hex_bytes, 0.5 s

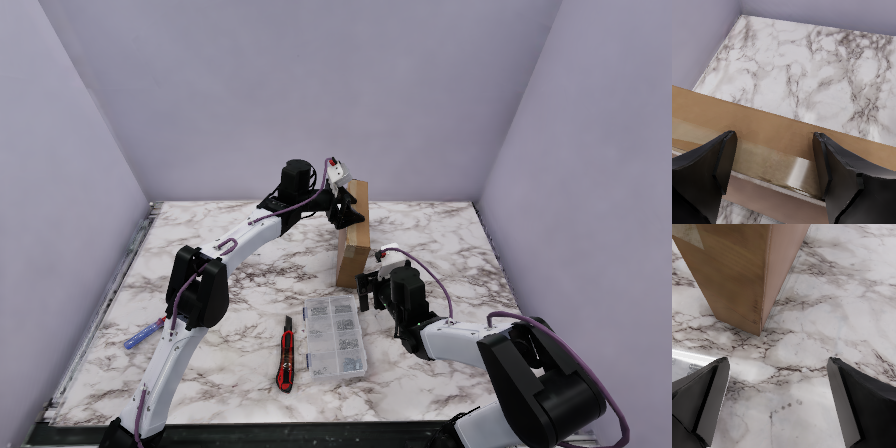R 116 721 492, -28 38 88, 95 -4 32, 80. L 65 613 661, 95 17 27, 27 1 -96, 61. Camera 816, 1 71 70, 100 -2 0

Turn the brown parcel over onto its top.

95055D7F35FF9948820008068088027FB7F6808407
